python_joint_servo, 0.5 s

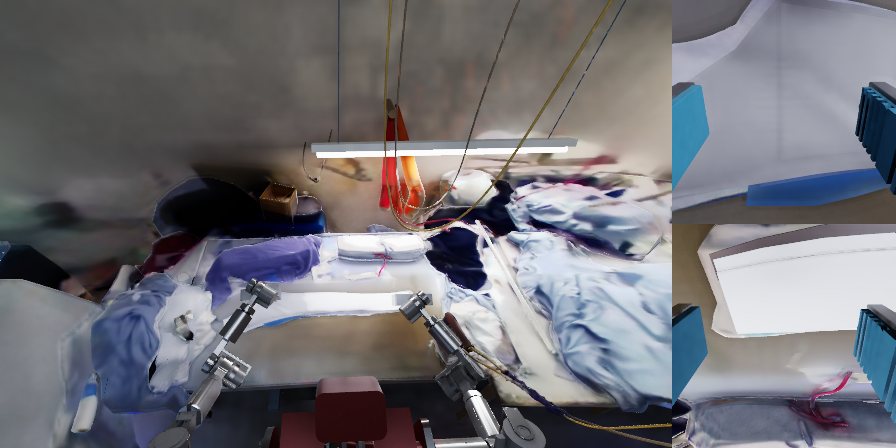R joints 150 -86 43 57 24 -79 37, 593 -302 85, 47 -3 -88, 4 100 -1, 62. L joints -137 -91 126 -62 -13 84 -37, 611 299 107, 37 3 -93, 10 -100 1, 60. Camera -69 24 1249, 70 -3 -71, -4 -100 0
right.servo_j([2.612, -1.501, 0.754, 0.990, 0.423, -1.378, 0.654])
right.gripper.move(0.062)
left.servo_j([-2.389, -1.580, 2.193, -1.078, -0.220, 1.471, -0.642])
left.gripper.move(0.060)

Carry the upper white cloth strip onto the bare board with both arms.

right.gripper.move(0.063)
left.servo_j([-2.368, -1.595, 2.202, -0.963, -0.197, 1.333, -0.641])
left.gripper.move(0.046)
